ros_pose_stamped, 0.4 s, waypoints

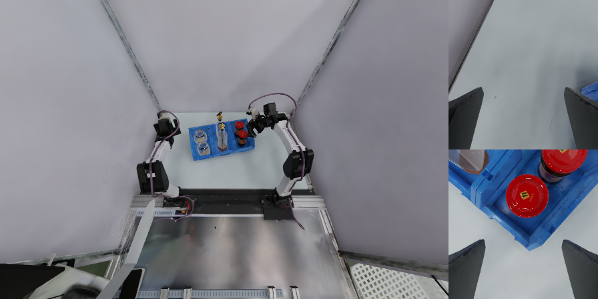R 404 -155 223, 41 56 -72, 80 -59 -1, 85. L 427 396 193, 83 32 -46, 35 -94 -1, 87. Camera -196 20 977, 52 1 -86, 1 -100 0
right_pose: {position: {x: 0.4042, y: -0.1546, z: 0.2235}, orientation: {x: -0.829, y: -0.415, z: -0.332, w: 0.174}}
right_gripper: {position: 0.0848}
left_pose: {position: {x: 0.4274, y: 0.3965, z: 0.1932}, orientation: {x: -0.841, y: -0.150, z: -0.510, w: 0.096}}
left_gripper: {position: 0.0872}

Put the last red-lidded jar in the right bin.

finished: true
